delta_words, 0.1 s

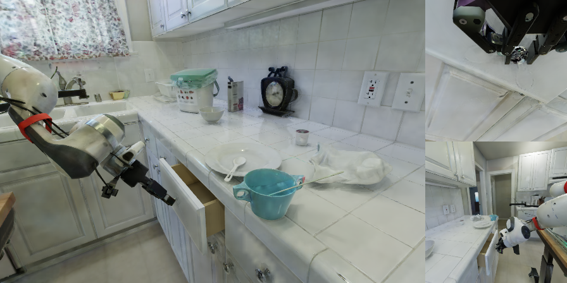R -154 412 559, 71 70 -8, 42 -51 -75, 32. Camera 495, -1 36 93, 100 4 0

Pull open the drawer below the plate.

R left 90 down 2 near 52 tipnear 2 cw 2 tipleft 4 close 32
